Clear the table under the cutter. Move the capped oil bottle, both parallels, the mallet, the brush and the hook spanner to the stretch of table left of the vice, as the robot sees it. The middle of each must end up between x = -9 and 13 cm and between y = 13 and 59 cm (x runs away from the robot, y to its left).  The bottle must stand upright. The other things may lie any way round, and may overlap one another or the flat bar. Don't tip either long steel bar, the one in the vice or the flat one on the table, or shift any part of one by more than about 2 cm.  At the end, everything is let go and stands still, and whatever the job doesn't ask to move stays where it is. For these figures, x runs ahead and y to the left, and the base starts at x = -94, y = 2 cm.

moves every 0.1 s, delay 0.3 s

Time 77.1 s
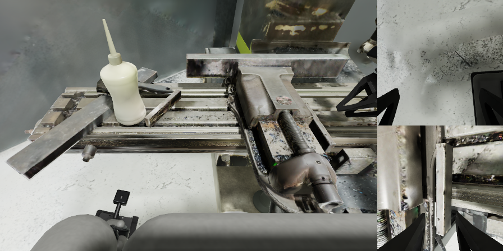C545 R590571332452584526587550501034e609499247 L439682308484587547597523490089e454601212

R479522506
R482517504
R487511503
R488508502
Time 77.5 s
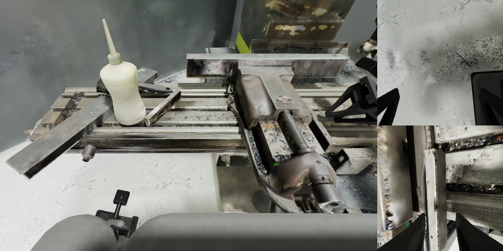C545 R588580335453584528587550498034e610500249 L439682308484587547597523490089e454601212

R491504500
R493501500
R494499500500498500466
R494499500500498500466
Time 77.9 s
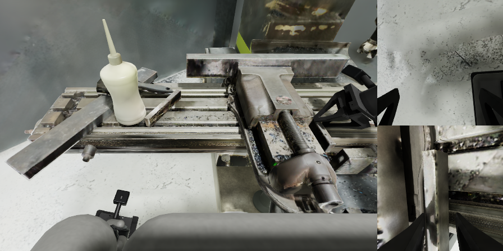C545 R585584336453584528587550498034e610501253 L439682308484587547597523490089e454601212

R496500499500498500479
R497500499500498500482
R497500499500498500482
R498501499500499499482
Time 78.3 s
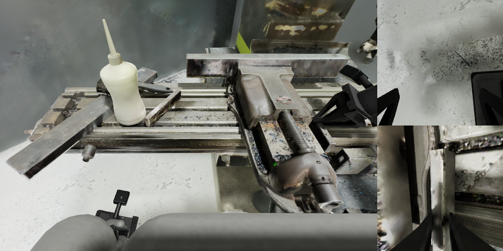C545 R584584337452583528586551498019e610501253 L439682308484587547597523490089e454601212

R498501499
R497500499
R497500499
R497500499
R498500499
R498500499
R497500499
R498500499
R503495499
R509489499
R508481499500498500490
R507474500500497499490
R498455505503494499490
R491438510506492499490
R482435511507487498490
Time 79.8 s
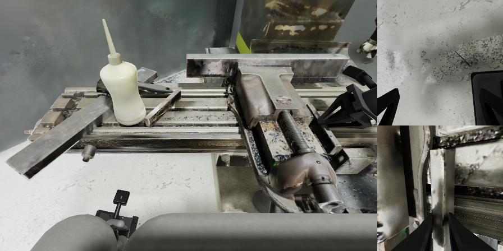C545 R586583334452584524587550498018e610501252 L439682308484587547597523490089e454601212

R476442509506483497490
R466458507504476496490
R461469506504471496490
R457480505503469495490
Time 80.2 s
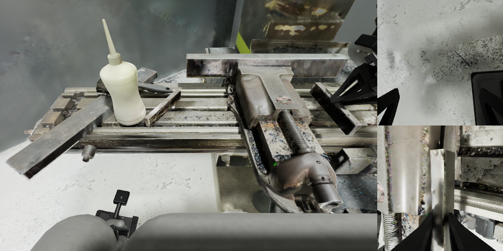C545 R583565336451585521587547511018e608497251 L439682308484587547597523490089e454601212

R454488502502469495490
R455491503503469495490
R455489503503469496490
R455489505504469496490
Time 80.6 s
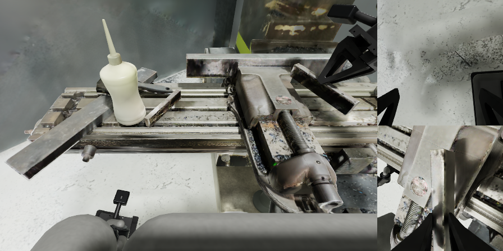C545 R570555338452587507580540545018e605494258 L439682308484587547597523490089e454601212

R454490505505469496490
R454491504506469496490
R454491504506469496490
R454493504507469497490
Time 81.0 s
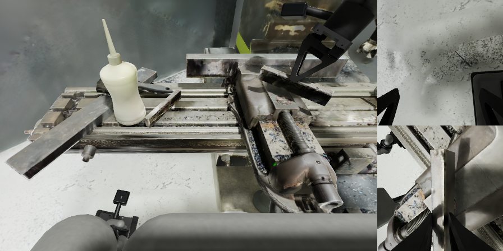C545 R555555339459591491557534574018e601494267 L439682308484587547597523490089e454601212

R454495504507469497490
R455497503507469498490
R455499504507469499490
R456502504507469501490
